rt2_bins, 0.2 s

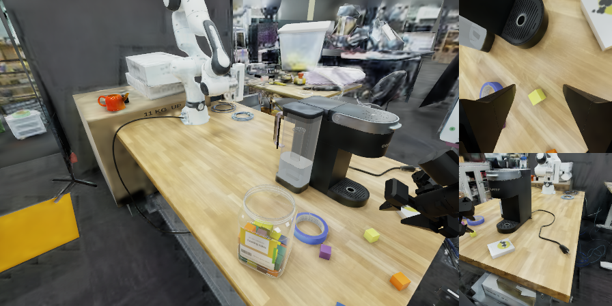R 292 65 84, 58 5 -81, -61 -63 -47, 65. Camera 94 657 541, 78 -38 -50, -45 -89 -2

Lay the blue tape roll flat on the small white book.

0 150 163 126 99 138 200 90
